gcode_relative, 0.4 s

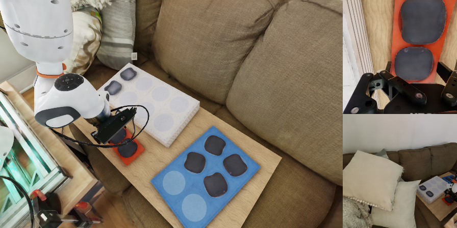R 279 -83 212, -1 -1 -100, -100 -4 1, 87. Camera 278 -518 880, 30 42 -86, 70 -71 -11

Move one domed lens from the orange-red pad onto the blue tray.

G91 G1 X-0.1 Y0.5 Z-0.4 A0.0 B0.0 C0.0 S85.5
